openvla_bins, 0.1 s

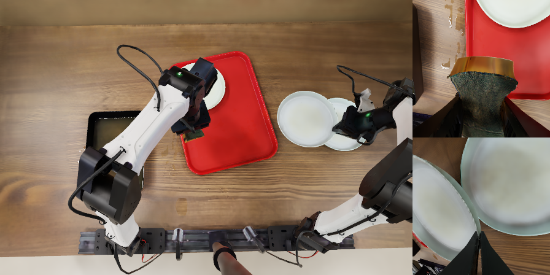R 391 -24 856, -36 16 92, 85 45 25, 3. L -42 -30 805, 1 30 95, 95 -31 9, 45. Camera 894, 0 -30 -95

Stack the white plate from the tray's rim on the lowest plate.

140 129 128 129 129 133 0 128 128 128 128 128 128 112
